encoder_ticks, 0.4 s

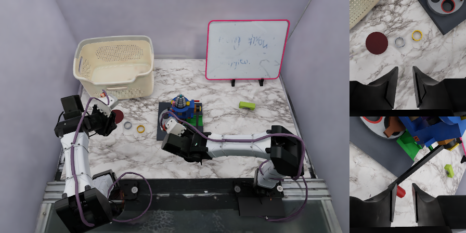R joints 75 95 63 -38 48 12, 202 -34 116, 77 1 -64, 51 -61 60, 29. L joints 17 55 49 -51 39 45, 235 298 175, 59 -45 -67, -61 -80 0, 29. Camera -168 55 940, 49 -1 -87, -1 -100 1
2899,3125,2764,1619,2597,2186,29,2247,2678,2611,1463,2488,2557,29

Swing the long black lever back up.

2914,3102,2688,1598,2530,1980,30,2247,2678,2611,1463,2488,2557,29
